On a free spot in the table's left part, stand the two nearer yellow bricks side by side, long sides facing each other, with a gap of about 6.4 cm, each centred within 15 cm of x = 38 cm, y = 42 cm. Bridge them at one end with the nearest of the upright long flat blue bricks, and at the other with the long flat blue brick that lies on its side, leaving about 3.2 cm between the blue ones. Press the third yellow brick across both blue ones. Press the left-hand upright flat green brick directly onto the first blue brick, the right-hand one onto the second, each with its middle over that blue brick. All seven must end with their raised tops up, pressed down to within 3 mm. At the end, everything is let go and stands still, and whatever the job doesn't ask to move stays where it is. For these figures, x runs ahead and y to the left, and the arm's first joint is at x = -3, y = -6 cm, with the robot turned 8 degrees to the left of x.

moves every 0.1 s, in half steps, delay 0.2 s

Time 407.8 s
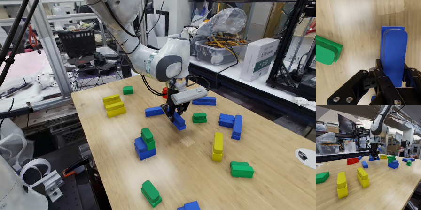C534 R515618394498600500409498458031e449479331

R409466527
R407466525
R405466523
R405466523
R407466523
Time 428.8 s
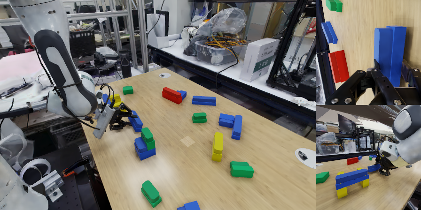C534 R471622398573559534447581475038e421472343

R503508524
R503506516
R500506508
R500506500
R498506496
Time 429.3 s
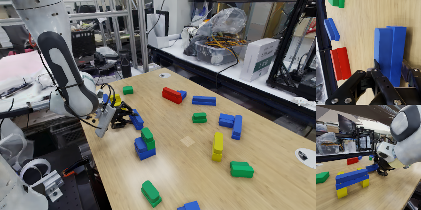C534 R472622402574556536449583476038e421473344

R498506496
R498506496
R498504494500500502514
R498502494500500502508
R489498491497500510508
R477500485493500518500
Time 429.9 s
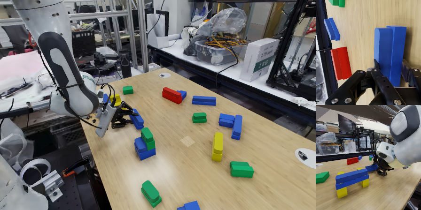C534 R472621402575556536450583476044e422473344

R467500480486500531500
R461496474480500541500
R467488474474500547500
R475480473472500548500
R487468481474498547500
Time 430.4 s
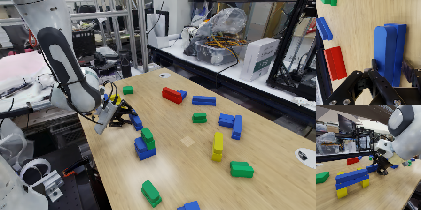C534 R468622401565569532437572472046e422471340

R499454490476498545500
R510448495478498545500
R512448501484496537500
R514450507489494529500
R510456507491494526500
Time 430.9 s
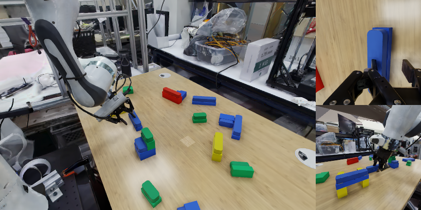C534 R467620399541590517418544463046e425468334

R508460502493494522500
R506460498493494522500
R504460494495492520500
R508460492491492526500
R511460489488494533500
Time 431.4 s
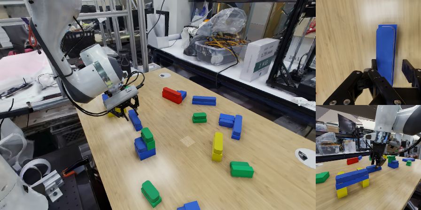C534 R468618402525596511412527461046e427468331

R511464487482494537500
R512464491482494541500
R510466497487492529500
R510472503495492516500
R508482504500494506500
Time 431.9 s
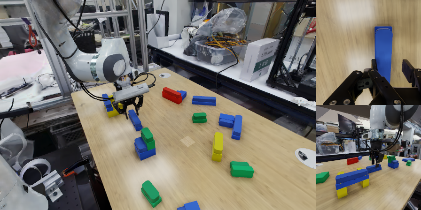C534 R469615400503600500409503460046e430467328

R504486502500496504500
R504486500
R508484500
R510484499
R508486500
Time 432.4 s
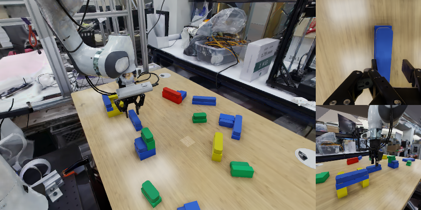C534 R469615401499600500409499458046e431467328

R504488498
R500490496
R498492496
R498494496
R498496496
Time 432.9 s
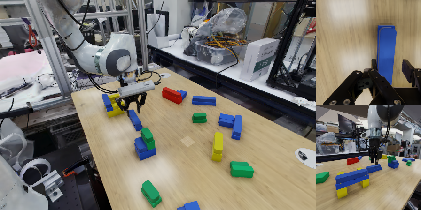C534 R470613401499600500410499457046e431467327

R498500494
R496502494
R496502496
R498502498
hold
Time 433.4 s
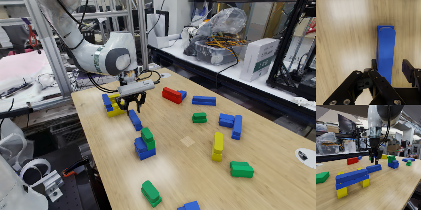C534 R470613400499600500410499457046e430467327

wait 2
R502514506502500500505
R505526510502502500505
R505540512
R507550512
R507556510
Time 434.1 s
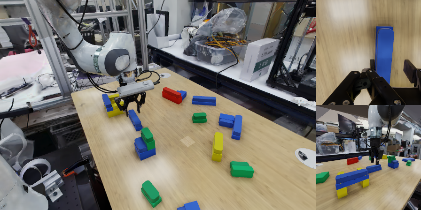C534 R470614400499600500410499457051e431467327

R507552510
R509546512
R509542514
R511538513
R511538513
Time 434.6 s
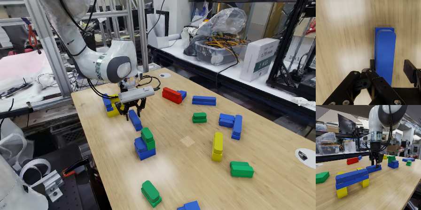C534 R469620400498600500409498458051e434469330

R511536515
R511532515
R511526515
R513522515
R513518515
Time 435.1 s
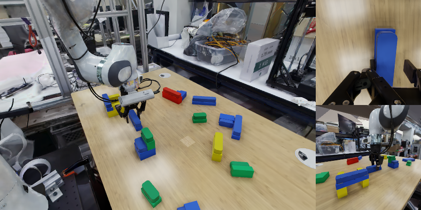C534 R469623399498600500409498458051e435471331

R513518515
R513518515
R509518514
R507514510
R504508506
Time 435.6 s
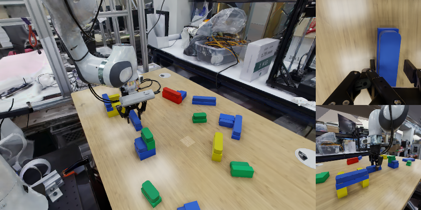C534 R470624401499600500409499458051e436472332

R502502502
hold
R500496498
R498494498
R498496498
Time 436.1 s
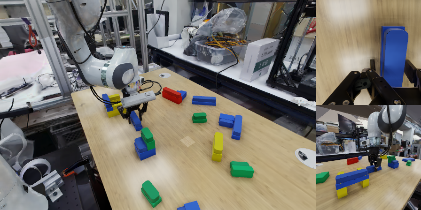C534 R471625402499600501409499458051e438473334

R498496498
R500496498
R500496498
R500496498
R500496498
R500496498
R500496498
R500496496
R498496496
R498498496
R498500494
R496500494
R498500496
hold
